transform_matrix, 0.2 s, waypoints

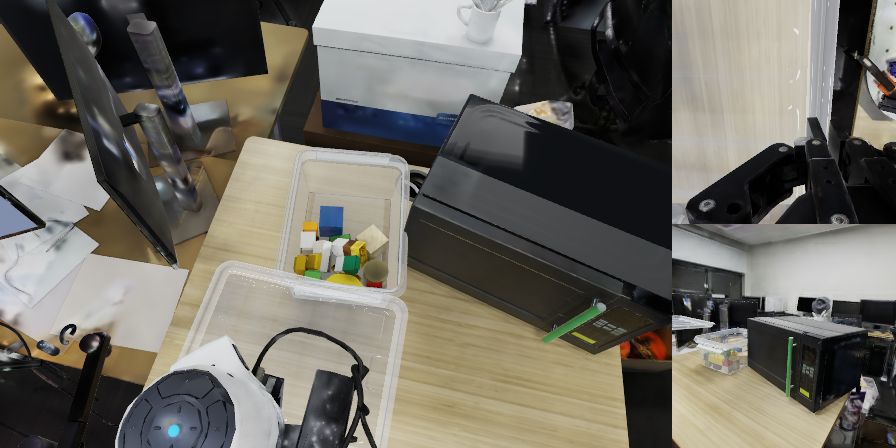R 252 110 263, 5 -1 -100, -100 -3 -5, 10. Camera 244 18 889, 46 13 -88, 27 -96 0
matrix: 0.034 -0.998 0.052 0.252 -0.999 -0.035 -0.009 0.110 0.011 -0.051 -0.999 0.263; gripper: 0.010

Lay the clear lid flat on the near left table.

matrix: 0.002 -0.997 0.074 0.238 -1.000 -0.002 -0.002 0.145 0.002 -0.074 -0.997 0.248; gripper: 0.000
